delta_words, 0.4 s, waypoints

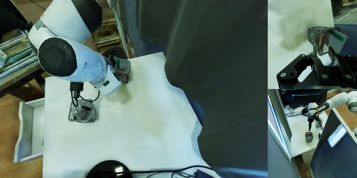R -79 467 312, 17 86 47, 9 -49 86, 35. Camera 628, 1 89 45, 100 -1 0

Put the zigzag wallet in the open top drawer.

R right 9 down 30 away 22 tipright 1 close 1
